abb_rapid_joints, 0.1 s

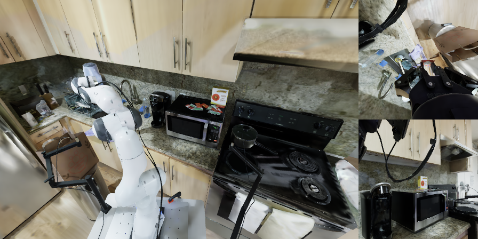R joints 38 15 2 -75 -1 108 -4, 548 461 383, 23 19 -95, -71 70 -3, 30. Camera -406 -220 956, 82 7 -57, 8 -100 0
MoveAbsJ [38.5,15.5,2.0,-75.0,-0.6,108.5,-4.1], vmax, fine, tool0;
g_MoveTo 30.5;

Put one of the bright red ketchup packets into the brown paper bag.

MoveAbsJ [44.0,20.6,5.4,-69.7,-3.2,107.2,-4.3], vmax, fine, tool0;
g_MoveTo 0.0;
